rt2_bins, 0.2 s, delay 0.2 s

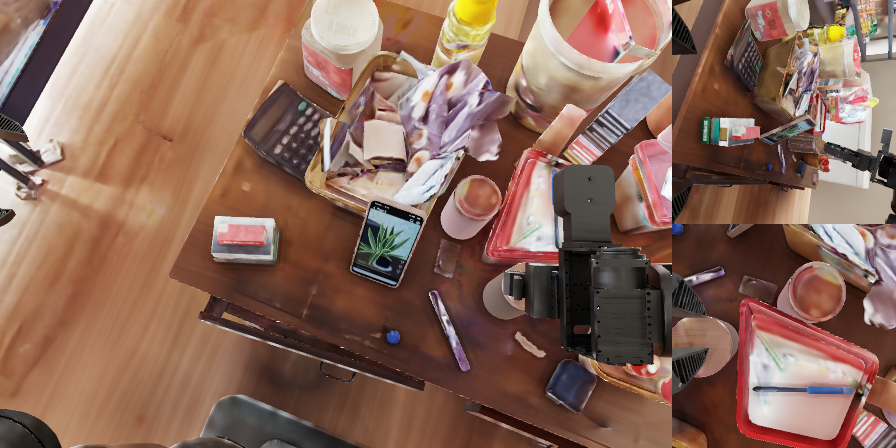R 401 -196 156, 24 9 -97, 37 -93 0, 25. L 291 418 205, 32 -88 -34, -94 -35 0, 94. Camera 195 -18 851, 26 10 -96, 36 -93 0

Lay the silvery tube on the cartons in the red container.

0 109 137 122 128 127 136 169 128 128 128 128 128 128 0
